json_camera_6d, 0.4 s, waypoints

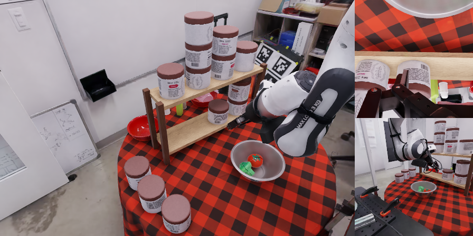R 232 20 822, -25 32 91, -87 35 -36, 88. Camera 720, -5 -78 -63
{"arm": {"position": [0.232, 0.020, 0.822], "rotation": [0.434, 0.881, -0.190, -0.865, 0.348, -0.361], "gripper": 0.088}}

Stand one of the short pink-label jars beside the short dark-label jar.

{"arm": {"position": [0.242, -0.010, 0.884], "rotation": [0.445, 0.883, -0.151, -0.852, 0.366, -0.375], "gripper": 0.088}}
